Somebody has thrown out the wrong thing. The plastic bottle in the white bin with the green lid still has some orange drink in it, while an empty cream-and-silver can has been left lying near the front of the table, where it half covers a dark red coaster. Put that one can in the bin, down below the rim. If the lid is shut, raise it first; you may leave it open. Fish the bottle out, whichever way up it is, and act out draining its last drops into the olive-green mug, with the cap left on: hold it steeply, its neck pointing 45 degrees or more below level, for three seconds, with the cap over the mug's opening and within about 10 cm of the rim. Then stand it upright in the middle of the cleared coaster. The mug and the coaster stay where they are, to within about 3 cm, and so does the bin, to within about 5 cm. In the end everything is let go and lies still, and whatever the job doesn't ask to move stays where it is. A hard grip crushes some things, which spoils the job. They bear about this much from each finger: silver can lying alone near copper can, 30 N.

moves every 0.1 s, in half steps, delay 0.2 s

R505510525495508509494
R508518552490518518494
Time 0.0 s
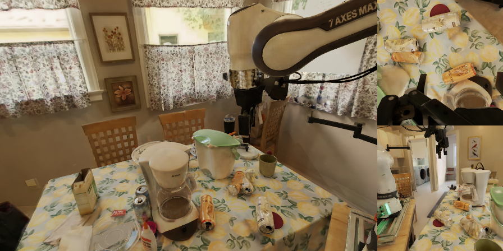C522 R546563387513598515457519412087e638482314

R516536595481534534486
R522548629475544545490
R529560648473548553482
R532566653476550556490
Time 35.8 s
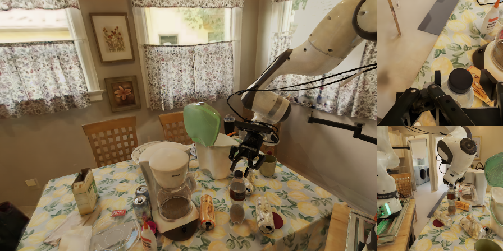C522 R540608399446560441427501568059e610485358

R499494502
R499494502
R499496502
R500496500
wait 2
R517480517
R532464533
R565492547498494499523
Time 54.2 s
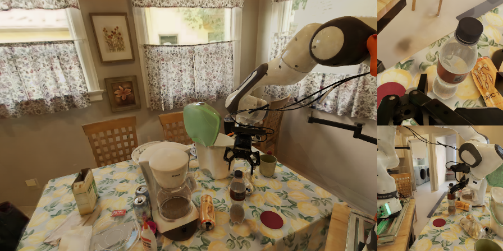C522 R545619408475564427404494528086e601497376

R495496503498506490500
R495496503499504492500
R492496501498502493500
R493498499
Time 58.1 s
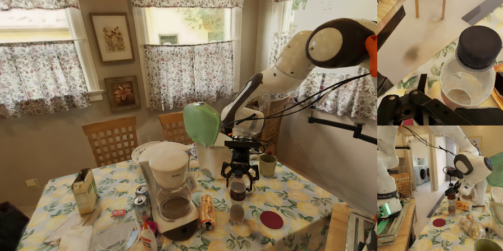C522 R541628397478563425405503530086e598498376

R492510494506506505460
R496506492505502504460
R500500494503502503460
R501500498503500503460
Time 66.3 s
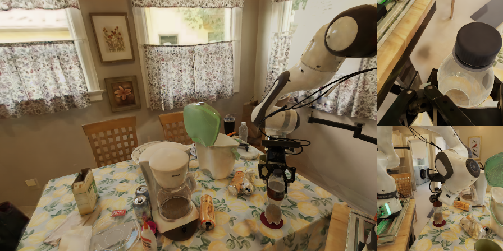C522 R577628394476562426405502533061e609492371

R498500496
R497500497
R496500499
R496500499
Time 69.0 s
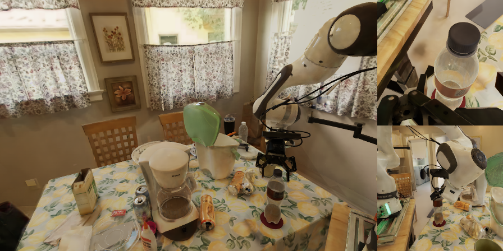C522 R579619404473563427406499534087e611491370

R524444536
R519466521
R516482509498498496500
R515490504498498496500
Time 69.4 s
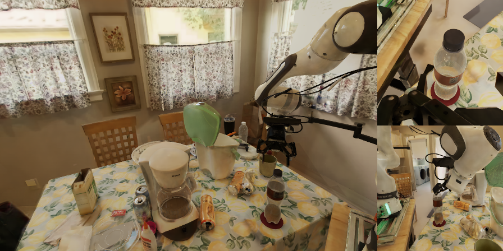C522 R581609410473563428406498534087e613490369

R515490504
R515490504
R512490505
R509492505
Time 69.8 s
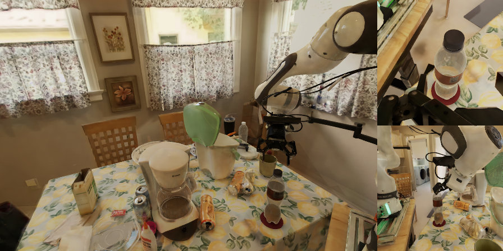C522 R582609410474563427406499533087e613490369

R505496504
hold
hold
hold
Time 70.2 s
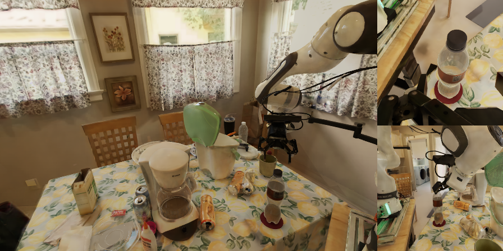C522 R583608411474563427406500533087e613490369

hold
hold
hold
hold
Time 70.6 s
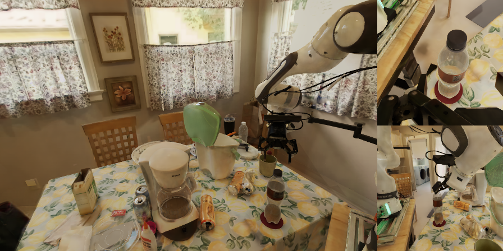C522 R583608411474563427406500533087e613490369

hold
hold
hold
hold
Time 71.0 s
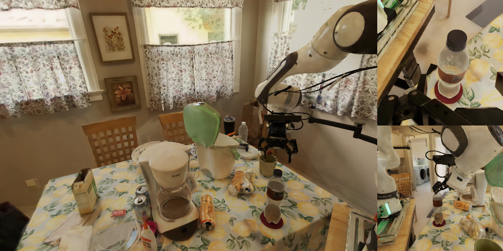C522 R583608411474563427406500533087e613490369

hold
hold
hold
hold
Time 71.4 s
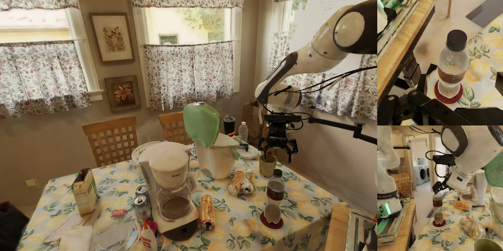C522 R583608411474563427406500533087e613490369

done
